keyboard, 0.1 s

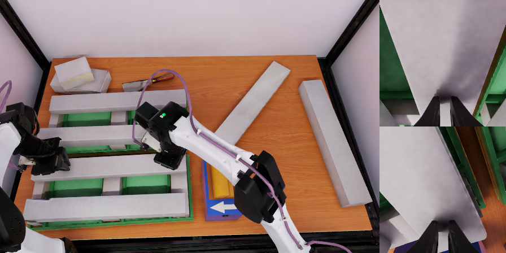R -33 778 293, 2 100 -2, 42 1 91, 8. L -354 778 273, 26 97 -2, -5 3 100, 9. Camera 870, 2 88 47, 100 -2 0

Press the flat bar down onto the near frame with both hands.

R> r7 w1 i1 j1 x1 L> r10 w3 i2 x1
